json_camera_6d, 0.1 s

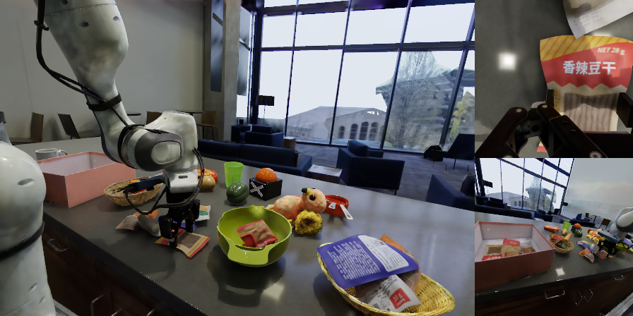R -154 226 637, -4 97 23, 44 -19 88, 64. Camera 382, 4 -97 -23
{"arm": {"position": [-0.154, 0.226, 0.637], "rotation": [-0.897, -0.136, 0.421, 0.440, -0.191, 0.877], "gripper": 0.064}}

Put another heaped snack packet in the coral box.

{"arm": {"position": [-0.154, 0.226, 0.637], "rotation": [-0.897, -0.136, 0.420, 0.440, -0.191, 0.878], "gripper": 0.070}}
